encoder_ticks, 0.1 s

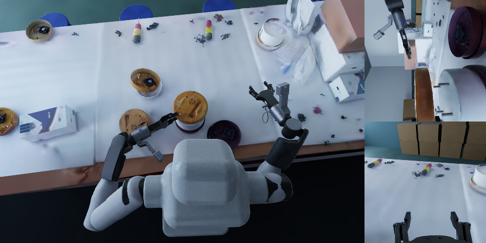R joints -5 9 33 -125 -1 47 51, 464 -303 238, 91 31 -28, 31 -95 -5, 70. L joints 28 42 -7 -123 47 -45 -10, 333 102 208, 50 -86 -11, -8 9 -99, 33. Camera -10 60 1136, 32 1 -95, -3 -100 -2
1993,2154,2423,625,2040,2586,2631,70,2366,2527,1964,653,2578,1540,1929,33

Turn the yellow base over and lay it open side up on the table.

1993,2154,2423,625,2040,2586,2631,70,2371,2536,1954,640,2561,1546,1918,0
